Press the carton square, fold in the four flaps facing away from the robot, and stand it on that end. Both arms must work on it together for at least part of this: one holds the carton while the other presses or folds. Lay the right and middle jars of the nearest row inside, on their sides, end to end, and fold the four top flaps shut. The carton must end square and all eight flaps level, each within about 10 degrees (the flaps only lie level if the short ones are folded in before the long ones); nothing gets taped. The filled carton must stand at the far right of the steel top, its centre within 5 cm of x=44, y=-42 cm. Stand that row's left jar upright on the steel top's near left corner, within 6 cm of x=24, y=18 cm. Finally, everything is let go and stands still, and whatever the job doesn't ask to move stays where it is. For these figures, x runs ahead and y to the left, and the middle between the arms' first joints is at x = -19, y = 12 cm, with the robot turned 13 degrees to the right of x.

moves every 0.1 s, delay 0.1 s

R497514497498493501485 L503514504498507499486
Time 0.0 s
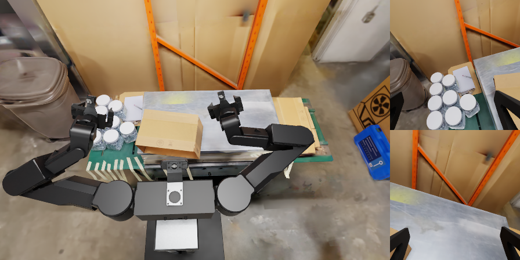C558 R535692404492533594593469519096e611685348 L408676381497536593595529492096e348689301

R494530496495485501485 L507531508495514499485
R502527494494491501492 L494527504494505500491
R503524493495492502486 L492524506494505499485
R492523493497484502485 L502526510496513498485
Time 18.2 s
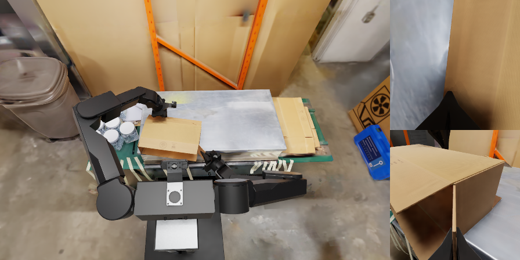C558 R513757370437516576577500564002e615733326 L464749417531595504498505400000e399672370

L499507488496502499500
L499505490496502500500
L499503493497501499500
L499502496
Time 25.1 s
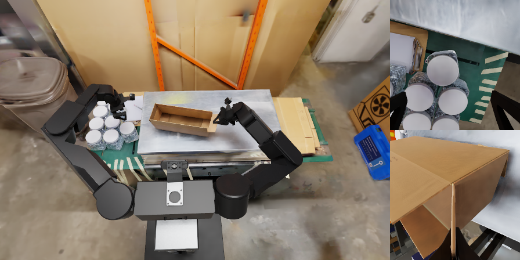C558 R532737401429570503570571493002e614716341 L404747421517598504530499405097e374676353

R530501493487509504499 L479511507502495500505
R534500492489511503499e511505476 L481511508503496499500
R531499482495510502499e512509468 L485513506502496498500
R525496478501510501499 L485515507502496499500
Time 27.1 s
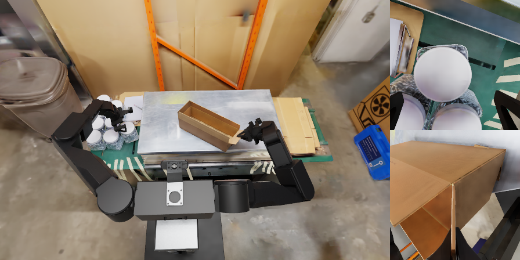C558 R560740383429568518557571458002e622728310 L398775420521598506535498406099e373693355

R494497495503498499499 L500499510
R494497495503498499499 L500496509
R493496496503498499499 L500494510
R492496496502497499499 L500494510
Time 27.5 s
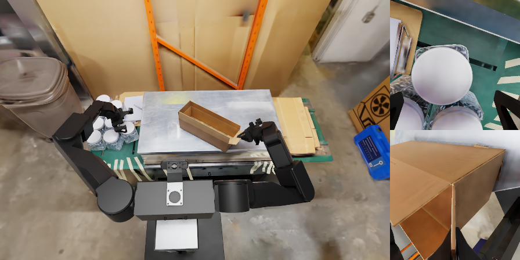C558 R560740382429568518556571458002e622728309 L398777420521598506535498406099e373693355

R492496496503497499499 L499494510
R493495497503498499499 L500494509
R494497497 L500494507
R496498499 L500496504
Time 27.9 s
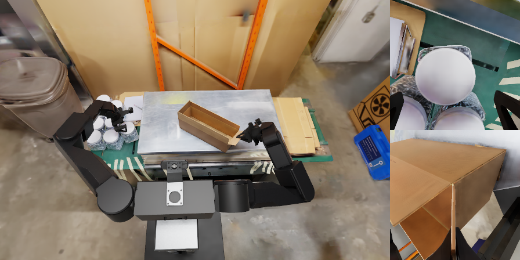C558 R558740381429568518558571460002e622728309 L398776421521598507536499407099e373694356

R498499500 L500498503
hold
hold
hold
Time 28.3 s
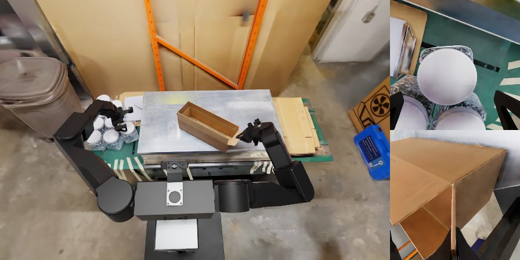C558 R558740381429568518558571460002e622728310 L398776422521598507536499407099e374694356

hold
R501500500500495500499 L502515502500496499500
R501499501500490500499 L504529504500493499500
R505501503499493500499 L504528501499495500500
R509501506 L502525496
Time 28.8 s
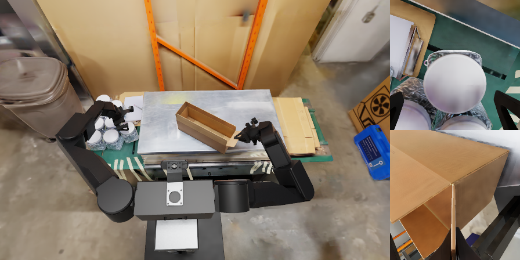C558 R556739380426567511561573469002e622727310 L400784424521597509542500409099e375697357

R509501505498502499499 L499517499
R507503504499502499515 L497516500
R507503504499502499515 L498516498
R517493501499502499512e506483492 L499515497
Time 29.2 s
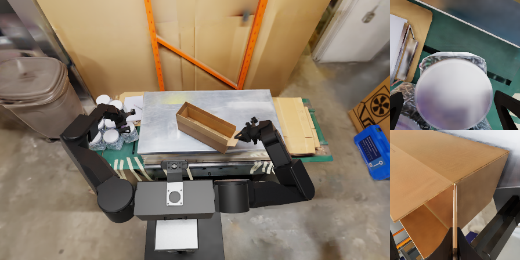C558 R556739380426567511562573470015e623724310 L399788424521597510542500409099e377700359

R527481499 L498511497
R534477498498504499500 L499508499
R527483502499504500500 L499506498
R517487500502499498505 L499506498
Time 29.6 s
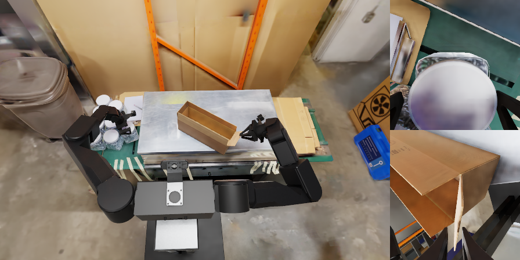C558 R564732380428568512563572470015e625719307 L399790425521597510542500409099e377701359

R512485499505496497505 L498506498
R511487500505498497500 L498506498
R506489500506496496506 L498505497499500501476
R501491499507494496506e504483495 L498504497499500501476
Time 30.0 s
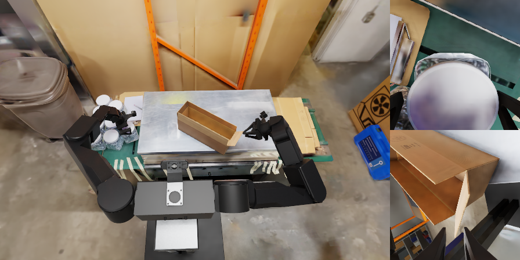C558 R566727379429569512567572483023e627714305 L400791424522597510542500409091e378702360

R501491499507495495500e504480494 L498503499500499501486
R503495497503497496500 L498503499500499500486
R499497498503496497506 L498503499500500500486
R498496498504495497506 L497503498
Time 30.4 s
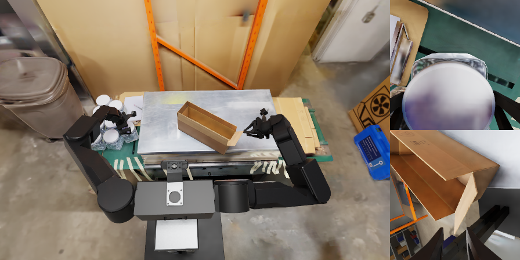C558 R566725379431571514570570491026e627711304 L400791424522597510542500409091e378702360

R498494498505495496500 L497503498
R499492498506495496500e502485496 L497503499
R500493498505497497500e503483495 L498503499
R502497498 L498503499
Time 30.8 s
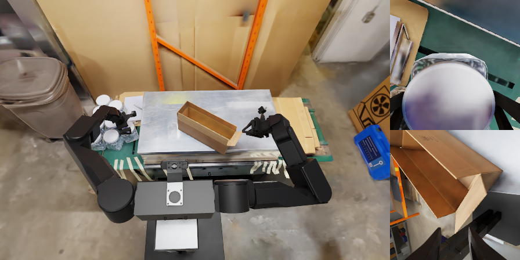C558 R565722379433573515574567502029e628709304 L400791424522597510542500409091e378702360

L498503499
L498503499
L498503499
L498502499
L498503499
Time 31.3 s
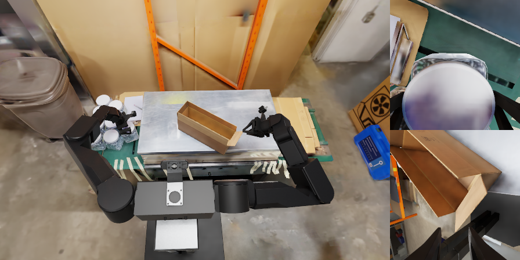C558 R565722379433573516574567502029e628707303 L400791424522597510542500409091e378702360

L498503499
L498503499
L498503499
L498503499
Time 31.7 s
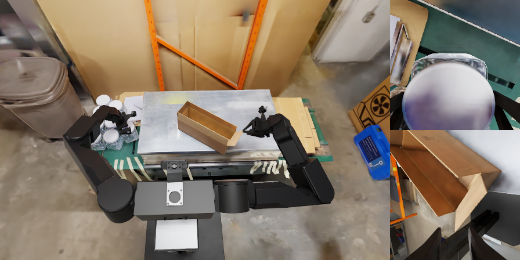C558 R565722378433573515574567502029e628707304 L400791424522597510542500409091e378702360

R493501504505495496500 L498498500
R486501508511490493500 L498494502
R480499510515487493500 L499485505
R477501509515486494500e498504516 L498480506
R476502509514486494500e498499516 L497468506
